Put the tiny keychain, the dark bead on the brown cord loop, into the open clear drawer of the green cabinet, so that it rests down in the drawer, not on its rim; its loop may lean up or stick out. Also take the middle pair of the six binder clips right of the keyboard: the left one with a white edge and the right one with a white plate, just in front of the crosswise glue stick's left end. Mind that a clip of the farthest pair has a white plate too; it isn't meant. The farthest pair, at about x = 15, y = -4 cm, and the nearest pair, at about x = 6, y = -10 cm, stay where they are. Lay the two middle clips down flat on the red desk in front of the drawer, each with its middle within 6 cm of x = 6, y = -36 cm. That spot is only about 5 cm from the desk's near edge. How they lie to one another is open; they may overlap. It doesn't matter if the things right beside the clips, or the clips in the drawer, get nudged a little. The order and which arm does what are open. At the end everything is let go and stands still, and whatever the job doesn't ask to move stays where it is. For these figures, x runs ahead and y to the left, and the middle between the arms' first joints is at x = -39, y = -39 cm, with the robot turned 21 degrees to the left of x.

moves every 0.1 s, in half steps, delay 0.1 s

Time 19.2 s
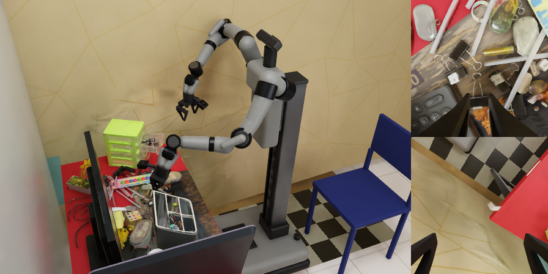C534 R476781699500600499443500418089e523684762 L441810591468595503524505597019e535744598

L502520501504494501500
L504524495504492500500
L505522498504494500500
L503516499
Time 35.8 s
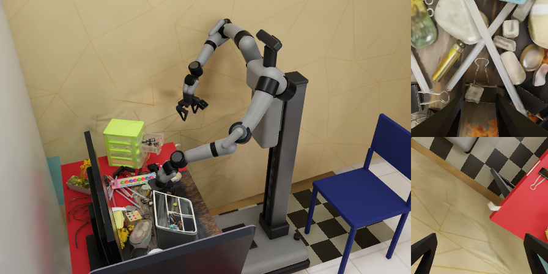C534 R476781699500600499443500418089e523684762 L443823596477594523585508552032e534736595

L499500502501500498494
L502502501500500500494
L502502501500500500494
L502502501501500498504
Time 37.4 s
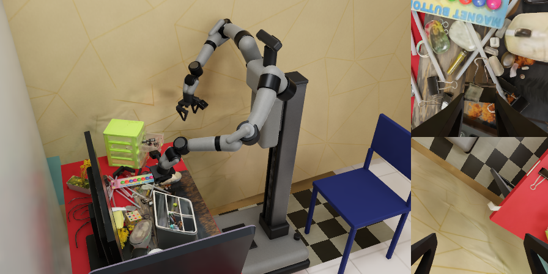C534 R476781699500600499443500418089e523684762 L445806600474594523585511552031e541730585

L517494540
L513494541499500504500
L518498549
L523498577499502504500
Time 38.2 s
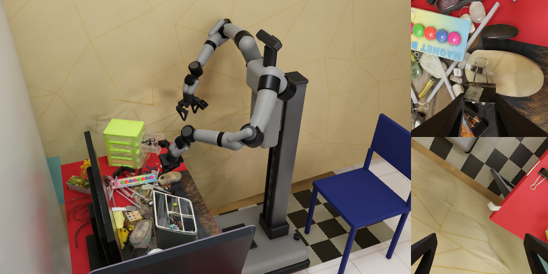C534 R476781699500600499443500418089e523684762 L453806619470594519584516552031e544732584

L517500551
L513498556500502504500
L516500561
L524502579500502504500
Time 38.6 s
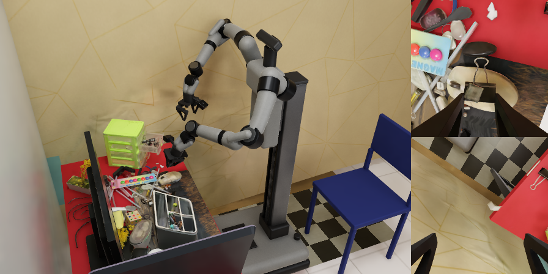C534 R476781699500600499443500418089e523684762 L456806629468593517583519552031e544735586

L515498559
L505514549499502504500
L500530553
L504540563499500504500
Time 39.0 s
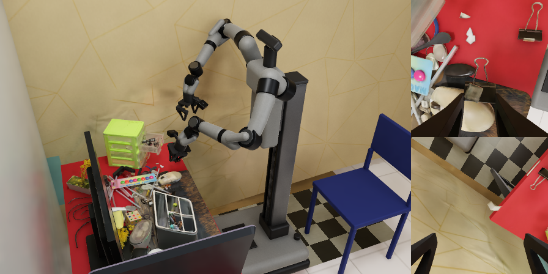C534 R476781699500600499443500418089e523684762 L459808641466592517583521552031e543740590

L503524548
L497524526
L492528516
L498530518497500501500
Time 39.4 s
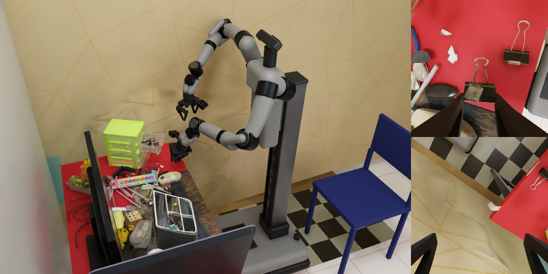C534 R476781699500600499443500418089e523684762 L459814649465592517583522552031e541746596

L497520525
L496508518
L498510506
L499512504
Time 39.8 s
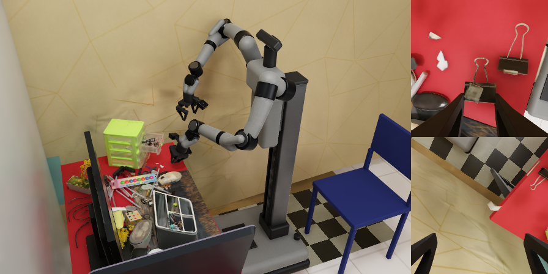C534 R476781699500600499443500418089e523684762 L459818652465592516583522552031e541748599

L499516502
L499512504
L498512506
L498514506
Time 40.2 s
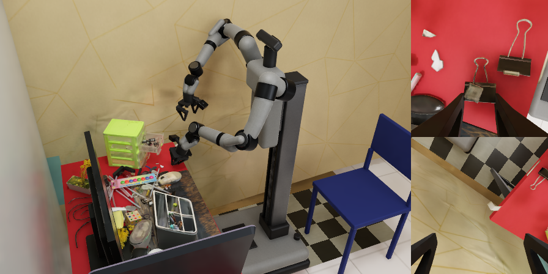C534 R476781699500600499443500418089e523684762 L459822651465592516583522552031e541749600

L499508504
hold
L497498503
L497498503
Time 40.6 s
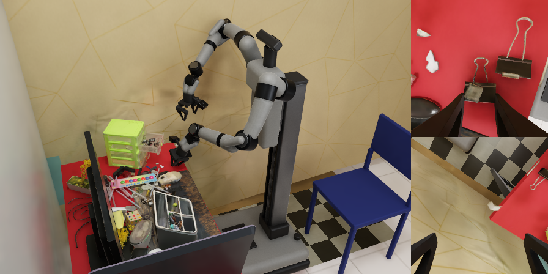C534 R476781699500600499443500418089e523684762 L459823652465592516583522552031e541750601

L497498503
hold
hold
hold
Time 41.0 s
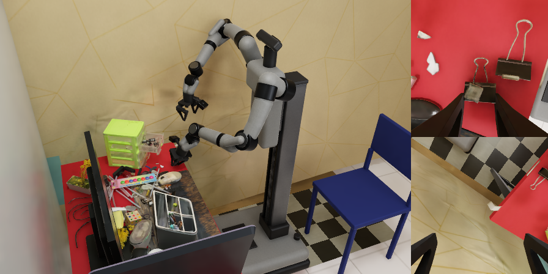C534 R476781699500600499443500418089e523684762 L459823652465592516583522551031e541750601

hold
L500498500499500502517
L500500500499500502517
L500500500500500500511
hold
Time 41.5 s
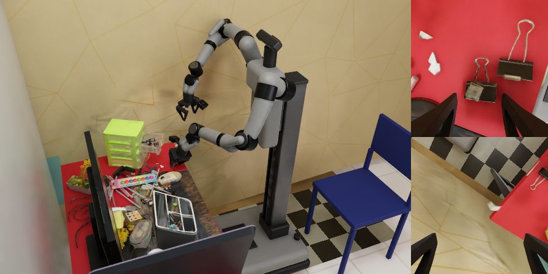C534 R476781699500600499443500418089e523684762 L458823652464592516583523551046e541750601

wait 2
L503476499
L503452499
L512428496
L527426484
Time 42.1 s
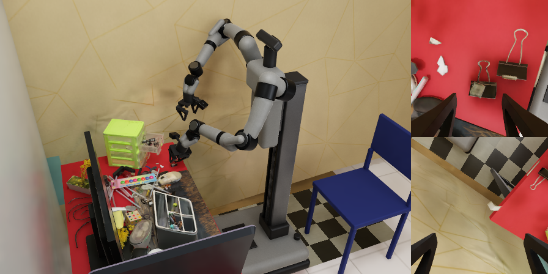C534 R476781699500600499443500418089e523684762 L459814653463591517582524551046e542747598

L543426475
L551422472
L531454479
L509488488
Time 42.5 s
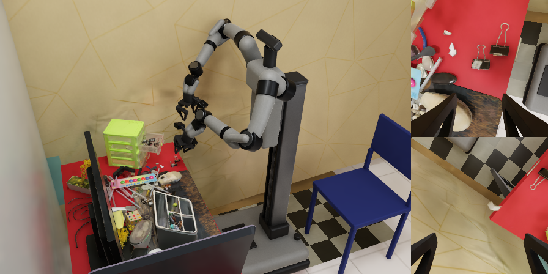C534 R476781699500600499443500418089e523684762 L466801650463591517583524551046e544743591

L503506491
L501502496
L501502496
hold
L503502499
L501502498
hold
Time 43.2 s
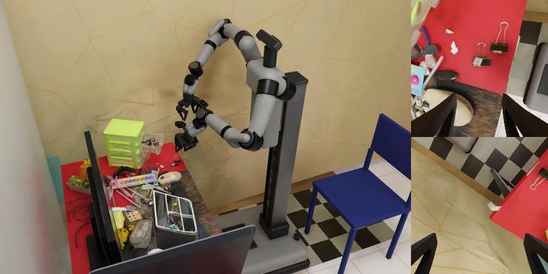C534 R476781699500600499443500418089e523684762 L467800650463591517583524551046e545741590

hold
hold
hold
hold
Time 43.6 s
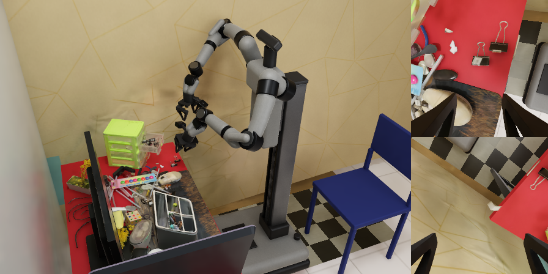C534 R476781699500600499443500418089e523684762 L467800649463592517583524551046e545741590

hold
hold
hold
hold
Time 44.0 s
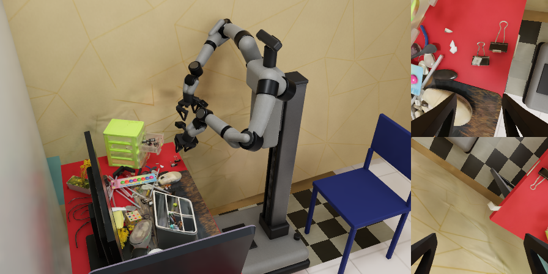C534 R476781699500600499443500418089e523684762 L467800649463592517583524551046e545741590

hold
hold
hold
hold
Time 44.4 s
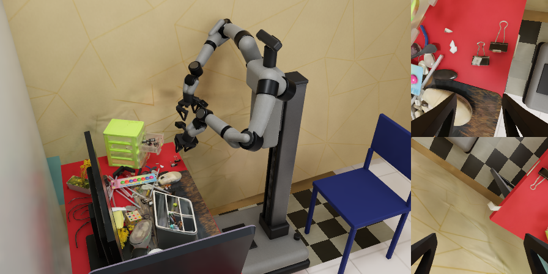C534 R476781699500600499443500418089e523684762 L467800649463592517583524551046e545741590

done
